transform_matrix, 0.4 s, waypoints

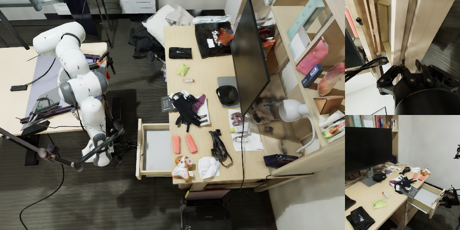R 299 -408 -158, 85 25 -45, -44 -11 -89, 42. Camera 475 -904 1275, 6 44 -90, 99 -10 1
matrix: 0.278 -0.440 0.854 0.299 -0.960 -0.112 0.255 -0.408 -0.016 -0.891 -0.454 -0.158; gripper: 0.042

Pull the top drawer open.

matrix: 0.256 -0.497 0.829 0.280 -0.967 -0.132 0.219 -0.405 0.001 -0.858 -0.514 -0.167
